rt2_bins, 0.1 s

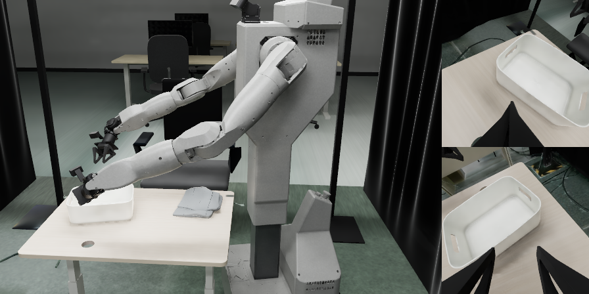R 768 -178 183, 31 77 -56, 81 -52 -26, 50. L 779 183 181, 34 -75 -56, -80 -54 24, 0. Base. Camera 448 1735 930, -12 -93 -34, -99 13 0

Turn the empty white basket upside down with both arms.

0 130 128 128 129 128 129 107 128 128 129 128 128 128 255 128 128 128
